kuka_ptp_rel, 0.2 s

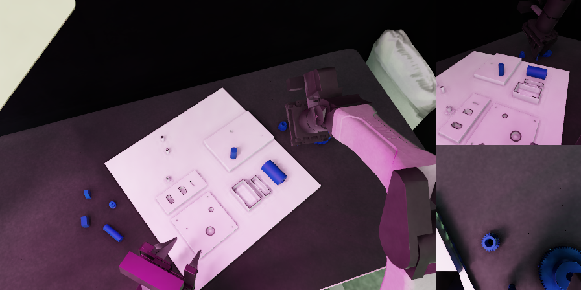R joints -9 120 89 -33 0 0, 456 -317 27, 45 -6 -89, -15 -99 -1, 35. L joints -34 68 20 33 11 3, 275 29 108, 69 -68 -25, -71 -71 0, 50. Camera 144 8 757, 45 -15 -88, -31 -95 0

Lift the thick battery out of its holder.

R: PTP_REL {A1 0.10, A2 -0.24, A3 0.54, A4 -0.72, A5 -0.08, A6 -0.08}
R: GRIP(51.8)
L: GRIP(49.7)
